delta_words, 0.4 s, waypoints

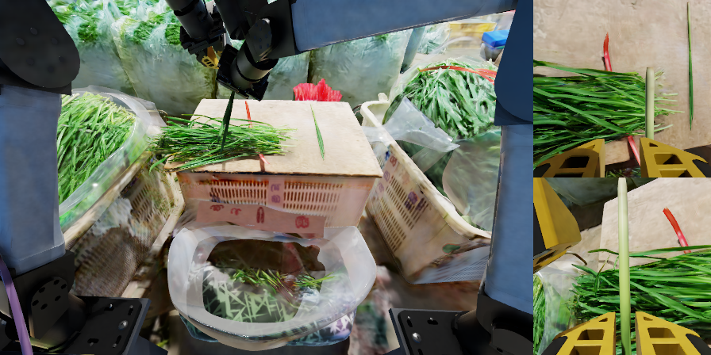R -72 194 508, -35 56 75, 86 51 2, 8. L -105 159 563, 31 85 43, 94 -33 -5, 18. Camera 404, 0 69 72, 100 0 0

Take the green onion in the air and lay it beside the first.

R right 27 down 5 away 5 tipaway 0 close 2 L left 66 up 7 near 16 tipaway 1 cw 2 tipleft 4 open 1
